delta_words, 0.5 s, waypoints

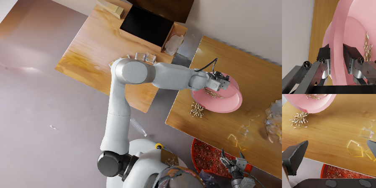R 508 1118 -44, 15 60 79, 98 0 -18, 98. L 464 1009 339, 74 65 19, -29 56 -77, 22. Camera 1314, -1 97 25, 100 1 0

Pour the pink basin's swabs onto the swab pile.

L right 2 up 6 away 1 tipaway 0 close 22
